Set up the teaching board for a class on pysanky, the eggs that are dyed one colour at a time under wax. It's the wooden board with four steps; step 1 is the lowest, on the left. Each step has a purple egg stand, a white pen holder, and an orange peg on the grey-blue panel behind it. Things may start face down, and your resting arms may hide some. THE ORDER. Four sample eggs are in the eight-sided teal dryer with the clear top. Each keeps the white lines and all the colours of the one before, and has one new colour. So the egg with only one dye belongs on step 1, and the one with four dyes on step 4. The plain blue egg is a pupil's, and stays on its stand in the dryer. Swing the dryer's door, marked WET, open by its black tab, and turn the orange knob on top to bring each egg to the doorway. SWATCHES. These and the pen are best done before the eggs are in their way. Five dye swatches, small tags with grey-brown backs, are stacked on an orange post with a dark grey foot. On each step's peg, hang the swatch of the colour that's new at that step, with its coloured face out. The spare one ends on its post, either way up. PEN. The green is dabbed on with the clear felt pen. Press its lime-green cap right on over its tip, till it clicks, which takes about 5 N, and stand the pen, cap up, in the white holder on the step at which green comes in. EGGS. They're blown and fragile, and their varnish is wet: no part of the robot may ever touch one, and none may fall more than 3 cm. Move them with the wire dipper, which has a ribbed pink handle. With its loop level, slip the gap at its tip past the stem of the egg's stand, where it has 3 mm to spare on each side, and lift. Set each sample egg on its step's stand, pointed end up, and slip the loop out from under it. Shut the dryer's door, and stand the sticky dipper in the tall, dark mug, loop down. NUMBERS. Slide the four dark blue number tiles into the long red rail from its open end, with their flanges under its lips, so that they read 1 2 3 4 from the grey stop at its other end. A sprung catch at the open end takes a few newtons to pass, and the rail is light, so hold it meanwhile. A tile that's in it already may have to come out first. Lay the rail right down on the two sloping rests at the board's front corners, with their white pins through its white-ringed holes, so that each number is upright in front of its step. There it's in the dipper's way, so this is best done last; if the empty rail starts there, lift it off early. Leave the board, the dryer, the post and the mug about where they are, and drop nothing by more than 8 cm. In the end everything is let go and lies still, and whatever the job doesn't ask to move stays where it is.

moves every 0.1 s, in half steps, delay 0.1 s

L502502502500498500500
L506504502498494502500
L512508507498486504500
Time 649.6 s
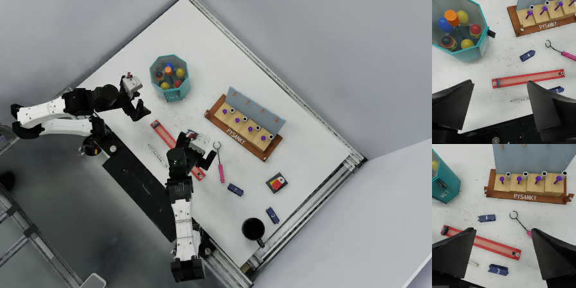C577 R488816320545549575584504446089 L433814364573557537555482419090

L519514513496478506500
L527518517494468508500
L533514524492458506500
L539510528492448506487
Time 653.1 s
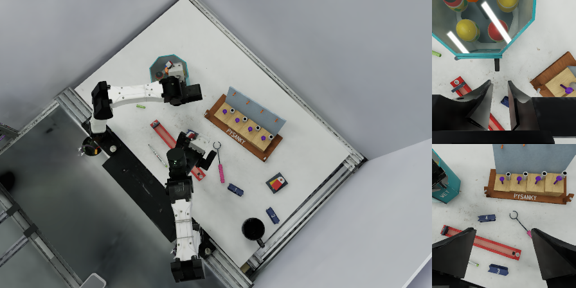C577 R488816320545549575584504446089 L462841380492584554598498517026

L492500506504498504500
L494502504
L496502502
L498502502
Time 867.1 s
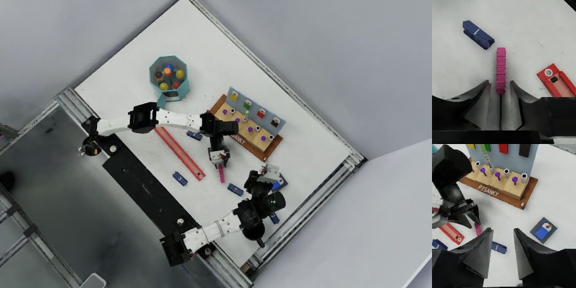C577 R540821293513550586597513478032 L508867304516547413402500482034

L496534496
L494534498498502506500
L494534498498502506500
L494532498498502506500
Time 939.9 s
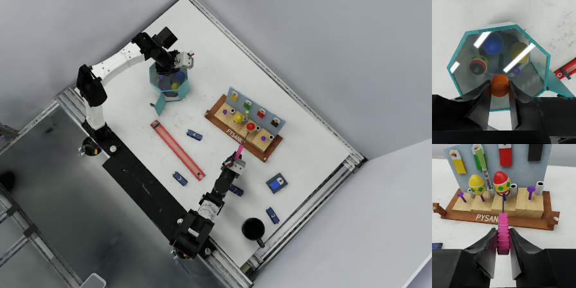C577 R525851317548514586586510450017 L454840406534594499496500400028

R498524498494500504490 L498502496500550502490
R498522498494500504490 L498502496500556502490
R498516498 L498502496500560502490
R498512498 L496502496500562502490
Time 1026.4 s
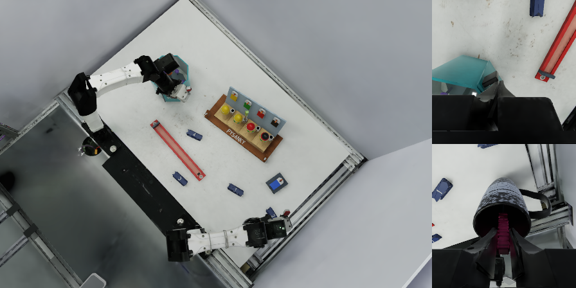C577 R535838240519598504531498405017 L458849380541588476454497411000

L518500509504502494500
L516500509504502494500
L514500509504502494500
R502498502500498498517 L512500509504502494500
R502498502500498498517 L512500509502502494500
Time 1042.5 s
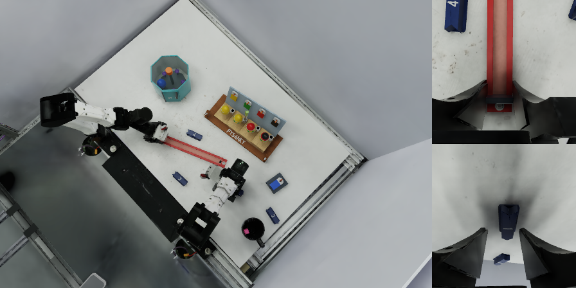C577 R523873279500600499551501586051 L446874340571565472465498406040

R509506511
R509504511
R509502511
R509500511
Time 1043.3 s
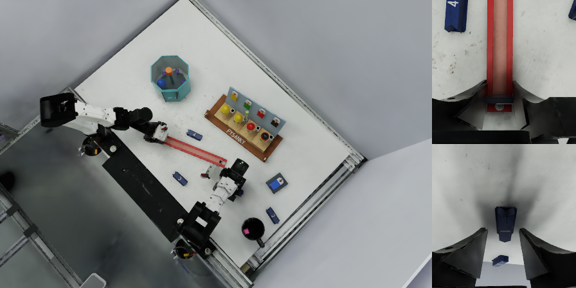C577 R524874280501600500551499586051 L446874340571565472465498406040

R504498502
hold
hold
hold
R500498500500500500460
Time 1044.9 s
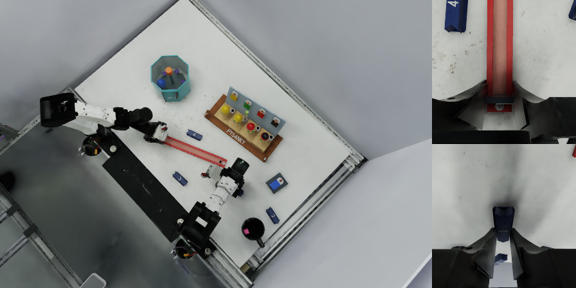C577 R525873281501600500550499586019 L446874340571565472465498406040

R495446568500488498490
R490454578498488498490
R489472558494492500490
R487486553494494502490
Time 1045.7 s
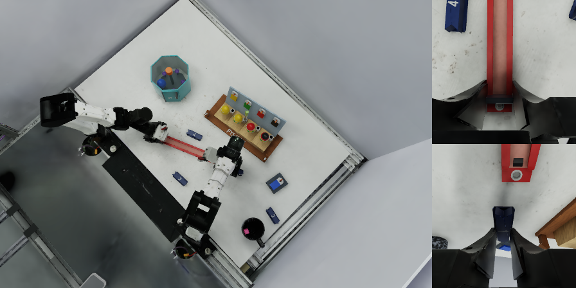C577 R524864301503600501538498593019 L446874340571565472465498406040

R493502522498502498490
R493504528
R493504526500500498490
R495506520
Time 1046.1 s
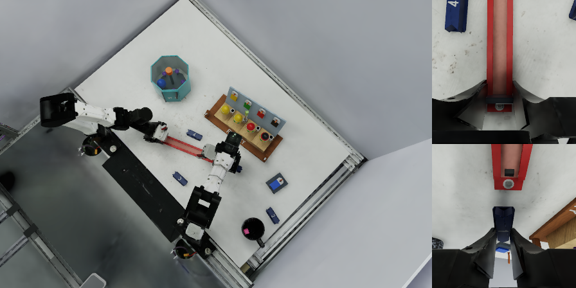C577 R522866305503600499535499594019 L446874340571565472465498406040

R495506516
R497508516
R497508516504504498490
R497510516504504498490
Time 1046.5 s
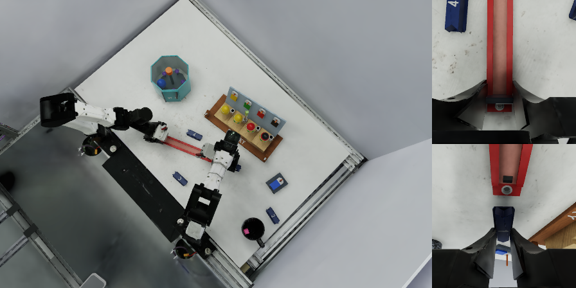C577 R522867306503600499534500594019 L446874340571565472465498406040

R497510512504506498490
R497508510504506498490
R498506508502506500490
R498506504
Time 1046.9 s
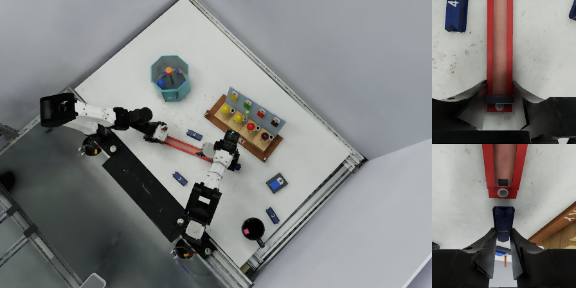C577 R522868308504600500534499594019 L446874340571565472465498406040

R496506502
R496504504
R498502504
R498502504
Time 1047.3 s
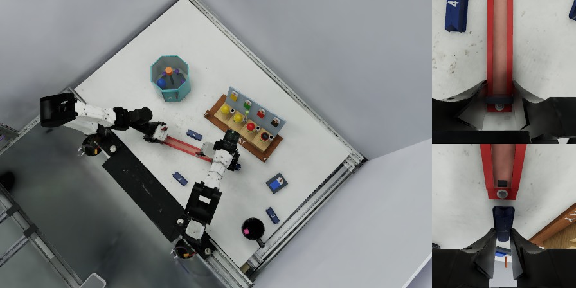C577 R521869308504600500535499593019 L446874340571565472465498406040

hold
hold
hold
hold
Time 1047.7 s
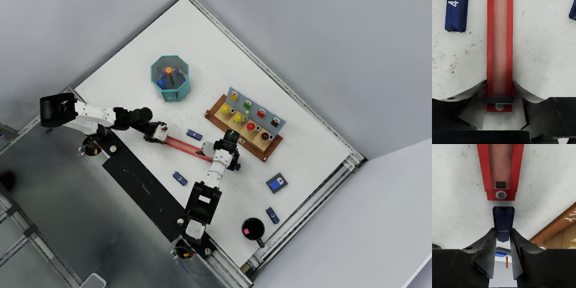C577 R521869308504600500537499593019 L446874340571565472465498406040

R498502500
R496506500
R494512500502498502490
R492520496504500504490
R490522493
R490522491
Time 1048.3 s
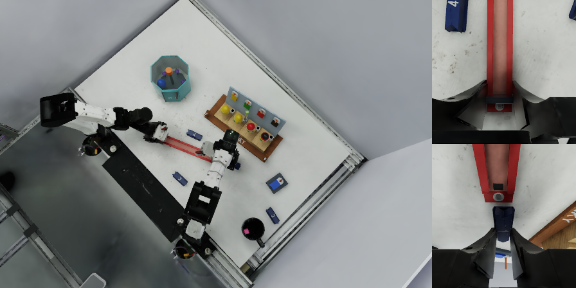C577 R521870308504600501536498593019 L446874340571565472465498406040

R492512496
R494510496
R492508494
R492508492
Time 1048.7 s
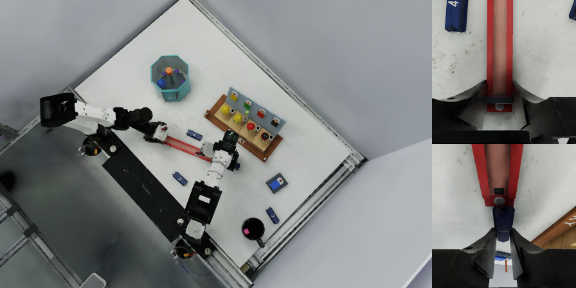C577 R521871309504600502536497593019 L446874340571565472465498406040

R492508492
R493508490
R494506492
R496504496
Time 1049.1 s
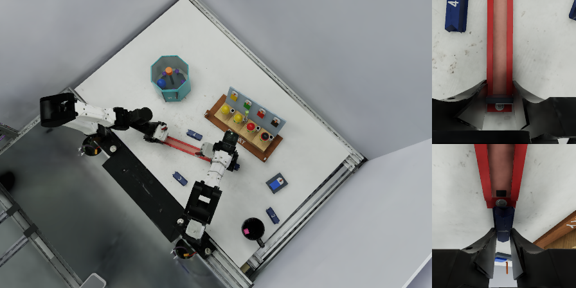C577 R520872308503600502536497593019 L446874340571565472465498406040

R498504500
R498506502
R494506504
R490504505
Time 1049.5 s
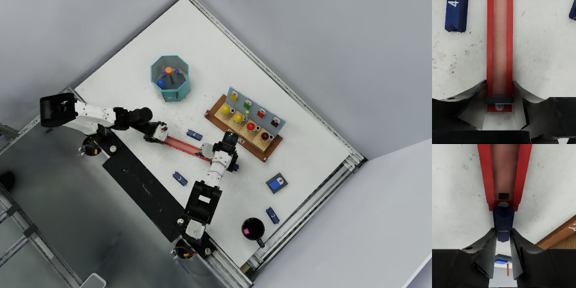C577 R520873308502600502537498593019 L446874340571565472465498406040

R486504505
R484502507
R486502505
R488502503
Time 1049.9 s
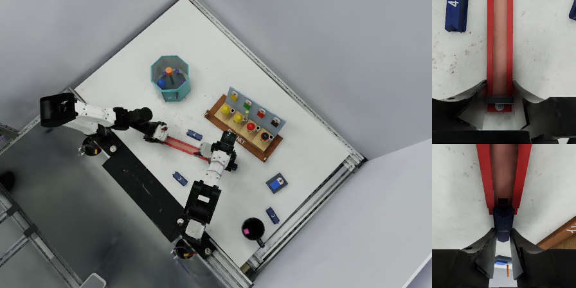C577 R518873308502600502537497593019 L446874340571565472465498406040

R492502502
R496502502
hold
hold
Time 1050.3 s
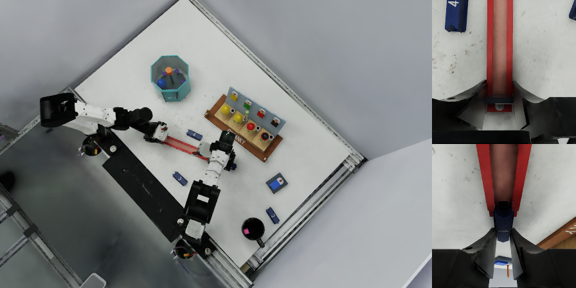C577 R517873309502600502537497593019 L446874340571565472465498406040

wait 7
R498500502
R496500502
R492498504500500502490
R488498505
R480498509502498504490
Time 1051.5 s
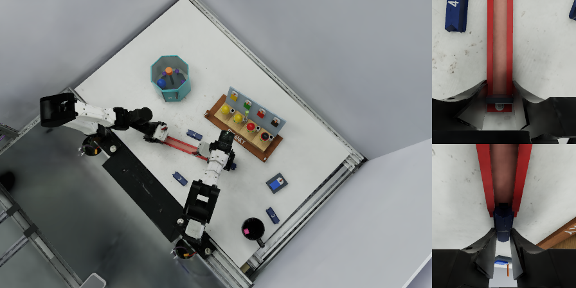C577 R517873309503600502537497593019 L446874340571565472465498406040

R473496511504498506490
R465494514504498506490
R463494516504500508490
R459492516504502508490
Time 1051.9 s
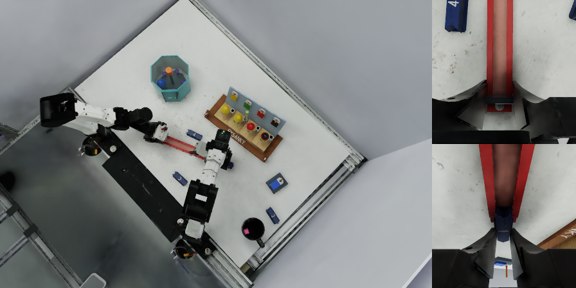C577 R513873310503600502535497594019 L446874340571565472465498406040

R457492518504502508490
R451490522504502506490
R449490521504504506490
R449492523502504506490
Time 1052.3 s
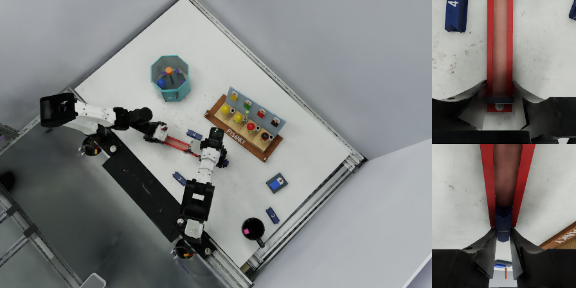C577 R508873313502600503535497594019 L446874340571565472465498406040

R449492523502504506490
R451492523502502506490
R457492520
R467492516
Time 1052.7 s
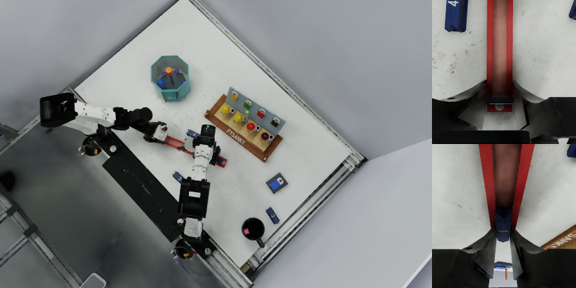C577 R501873315503600503535497593019 L446874340571565472465499406040

R469492514502502506490
R463492516
R459494518504500506490
R455494522504500506490
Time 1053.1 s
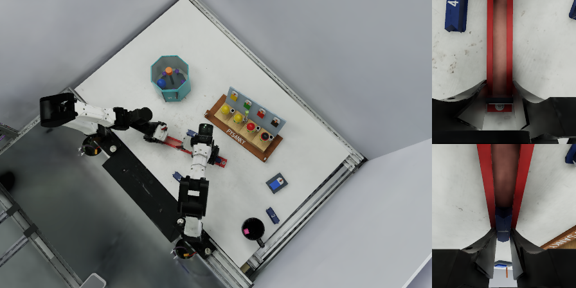C577 R501873315505600501536497593019 L446874340571565472465499407040

R453494522504498508490
R453494524505498510490
R459494520505498510490
R477492511503502510490
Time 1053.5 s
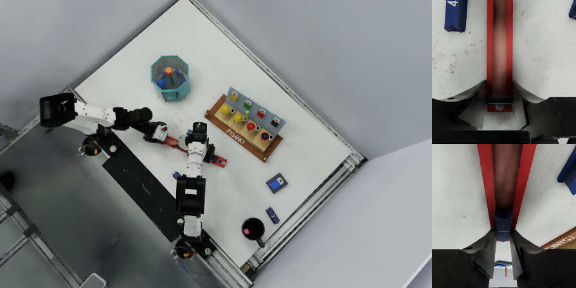C577 R496873317506600501535497593019 L446874340571565472464499407040

R484492509503500510490
R486492509504500508490
R490492507502500508490
R490492507502500508490
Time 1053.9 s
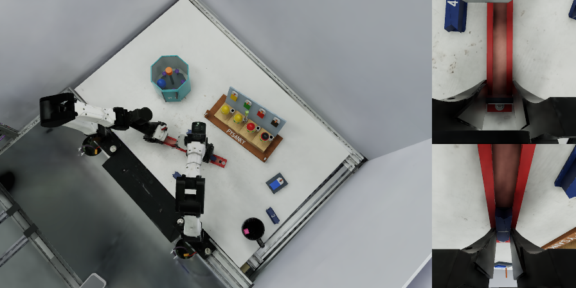C577 R495873318505600502536496593019 L446874340571565472464499407040

R492494508502500506490
R492492506504500506490
R494494506504500506490
R494494506504500504490
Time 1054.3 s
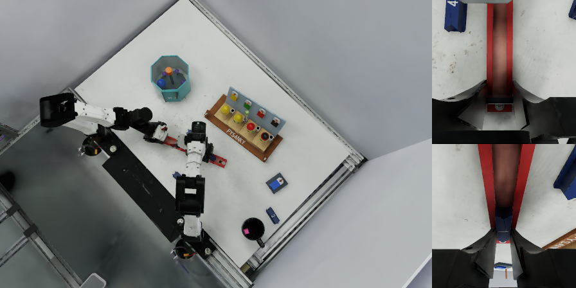C577 R495873318504600501536497593019 L446874340571565472464499407040

R494494506
R494494506
R494494506
R494494506
R494494506
R496496504
R498496502
R498498502502500502490
R500498500
R500500500500500500490
R502500498
R502500498500500498516
R502500498500500498516
R502500498500500498515
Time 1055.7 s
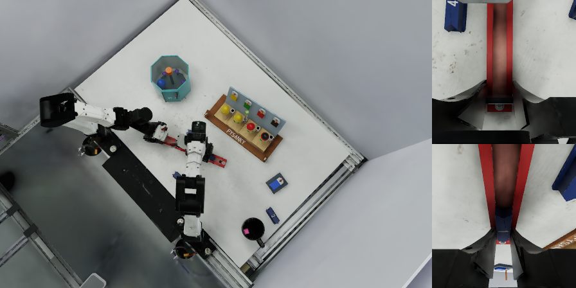C577 R493873318501600502536498593026 L446874340571565472465498407040

R516500493497500490500
R522502491497500486500
R522502491497500486500
R522502491497500486500
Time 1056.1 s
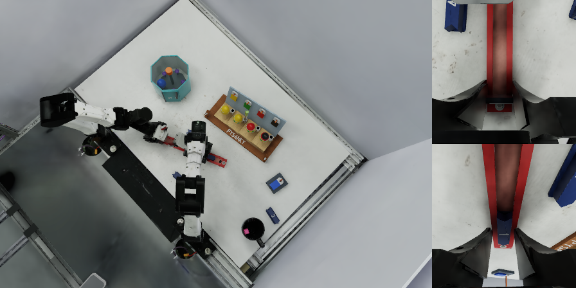C577 R491873319497600503536498593034 L446874340571565472465498406040

R527498489497500486500
R529494489497500486500
R535484484497502488500
R541476478497502490500
R558464465496504492500
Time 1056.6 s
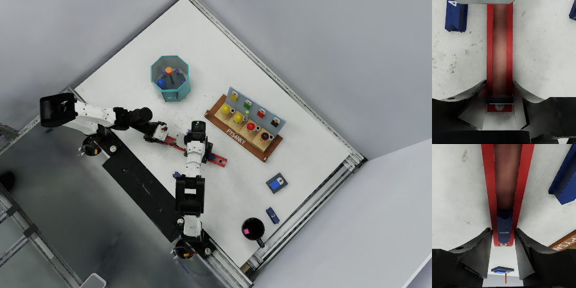C577 R492873319499600503536498593034 L446874340571565472465498406040

R574458454496508494500
R589460441494510496500
R592468427492512496500
R576482426488508497500
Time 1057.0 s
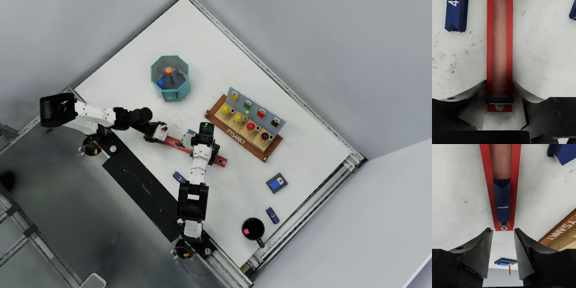C577 R501866315500600505541496591034 L446874340571565472465498406040

R572490422488508499500
R572492424488510499500
R576494418488512501500
R557496435490508501500
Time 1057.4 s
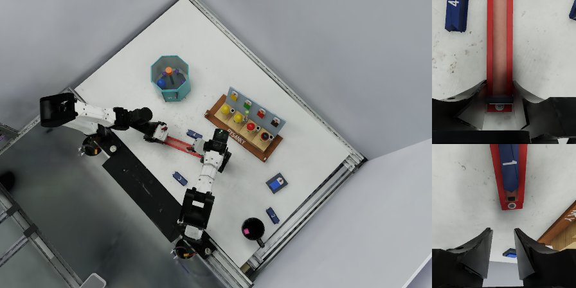C577 R512864306500600502549498587034 L446874340571565472465498406040

R554498433490508501507
R554500429490508503507
R562498419488512503505
R556498429490510503500
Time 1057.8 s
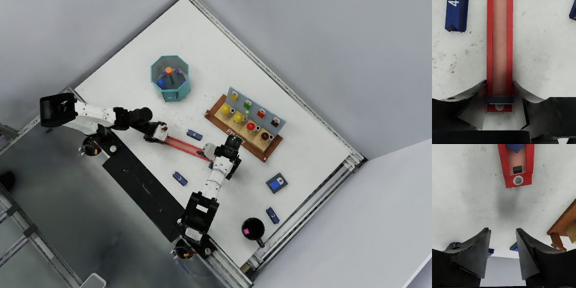C577 R521863298499600501555500583040 L446874340571565472465498406040

R554498431490510503506
R552498429490508505506
R562496421490512505500
R554494431492510504500
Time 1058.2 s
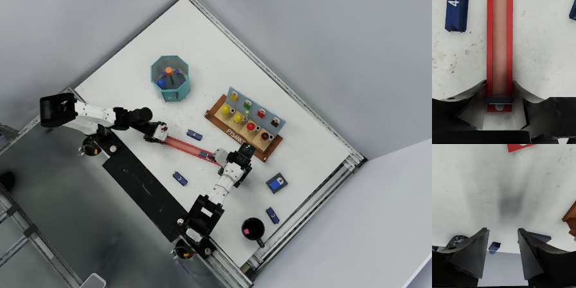C577 R529862290498600499562502578046 L446874340571565472465498406040

R553492435492508504505
R555490439492508504505
R566488431492510504500
R559490441492510504500
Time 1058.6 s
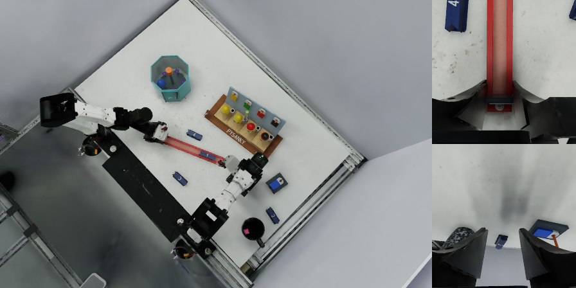C577 R537861281496600498569505573050 L446874340571565472465498406040

R557498437490508505500
R555504435488508509500
R564504425488510509500
R554504433488510507500
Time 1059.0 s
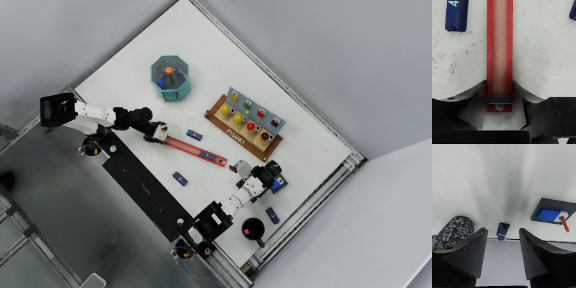C577 R546859274495600498574505567050 L446874340571565472465498406040

R552506431488510507500
R550508432488508509500
R556510429488508509500
R541512438488506509500
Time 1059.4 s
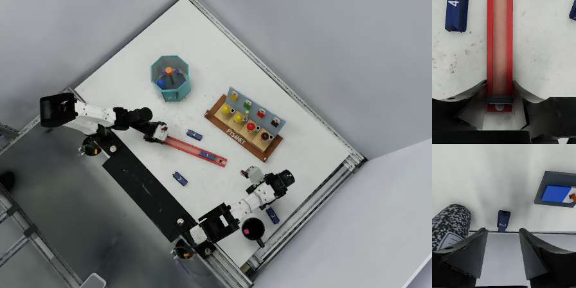C577 R555858266494600498580506560050 L446874340571565472465498406040

R531516444488504509500
R525516451488502509500
R526518453488502507500
R527518451488504507500
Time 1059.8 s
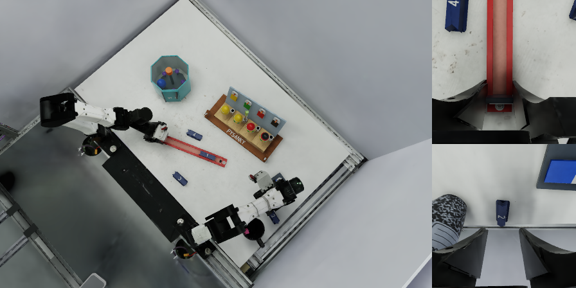C577 R560859261492600498582508556050 L446874340571565472465498406040

R518516455488502507500
R514516461490500505500
R512518465490498505500
R512520465490500507500
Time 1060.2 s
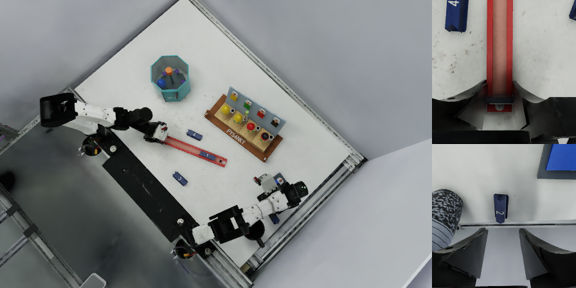C577 R563860258491600497584509554050 L446874340571565472465498406040

R514524463490500507500
R512526467490500505500
R508526468490498505500
R507520474490498503500
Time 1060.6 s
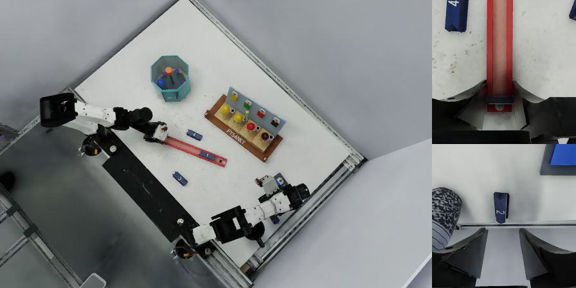C577 R564861256490599496584511553050 L446874340571565472465498406040

R505520474490498503500
R505520474492498504500
R505520474492498504500
R503520474492498506500
R501520474492498506500
